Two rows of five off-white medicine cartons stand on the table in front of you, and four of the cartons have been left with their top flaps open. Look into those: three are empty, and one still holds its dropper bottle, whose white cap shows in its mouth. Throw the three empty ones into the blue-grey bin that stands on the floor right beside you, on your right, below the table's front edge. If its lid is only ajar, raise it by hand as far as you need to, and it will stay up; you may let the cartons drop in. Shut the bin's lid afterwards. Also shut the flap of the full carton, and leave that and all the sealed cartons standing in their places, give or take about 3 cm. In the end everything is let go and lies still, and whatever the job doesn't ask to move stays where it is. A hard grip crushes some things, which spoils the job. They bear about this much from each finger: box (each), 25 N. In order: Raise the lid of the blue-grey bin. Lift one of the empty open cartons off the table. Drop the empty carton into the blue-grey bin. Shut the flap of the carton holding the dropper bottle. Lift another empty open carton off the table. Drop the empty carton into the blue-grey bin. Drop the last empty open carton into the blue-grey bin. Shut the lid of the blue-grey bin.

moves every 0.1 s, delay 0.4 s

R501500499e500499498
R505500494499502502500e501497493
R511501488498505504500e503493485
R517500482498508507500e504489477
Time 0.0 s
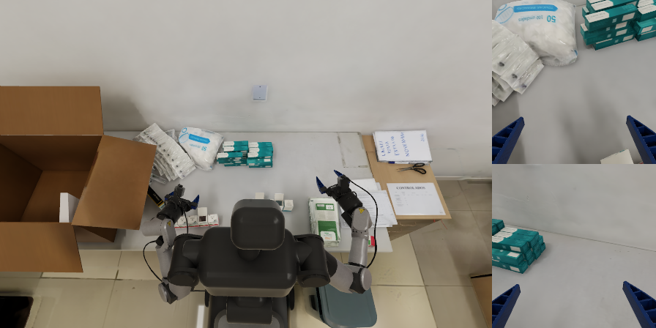C561 R602797399465526590593501536102e603773272 L423801374524558578596500471102e423791265

R521501476497510508500e504484471
R524504470495512510500e504479466
R527504465493514512500e504474463
R529506461492516513500e503468462
R531508457491518513500e502463462
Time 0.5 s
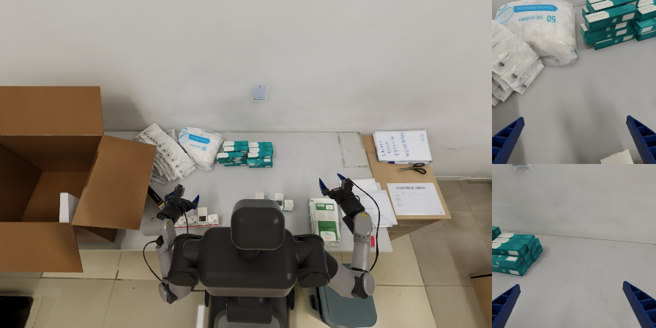C561 R608797392471525593596511527102e604768265 L423801374524558578596500471102e423791265

R531513452489520514500e501457463
R531515447487522515500e499452466
R530519442485523516500e497449470
R528522438485524516500e496446476
R526526432483526515500e495444482
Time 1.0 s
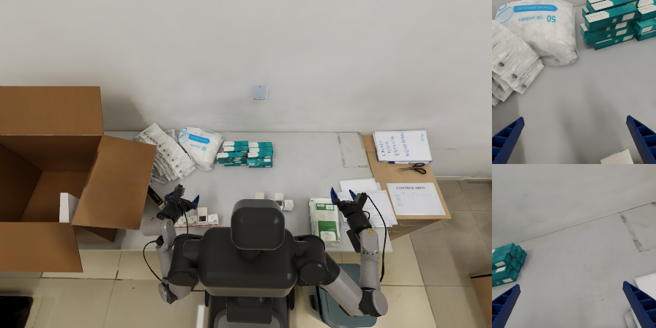C561 R622800372494532595592538494102e604752247 L423801374524558578596500471102e423791265

R522530425480527514500e494444487
R517529419479528513500e493445493
R512526416479528511500e493448499
R507523413479527509500e493451504
R501519413479526508500e493456507
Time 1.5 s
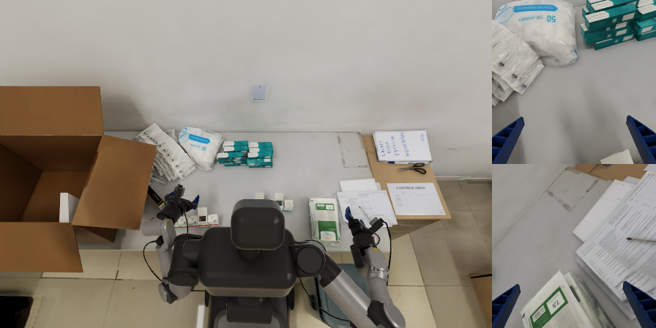C561 R634810344519554582566554448102e602730236 L423801374524558578596500471102e423791265

R496514415480524507500e494461509
R492508422482522506500e495467511
R491504431483519504500e496472511
R490500444486514503500e497479510
R491498459490510502500e498484508
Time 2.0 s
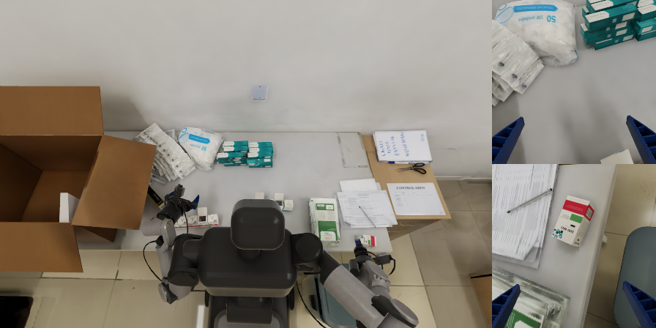C561 R637822297538584538515535407102e599705237 L423801374524558578596500471102e423791265

R495498475494506501500e499491505
R498499491498502500500e500497503
hold
hold
hold
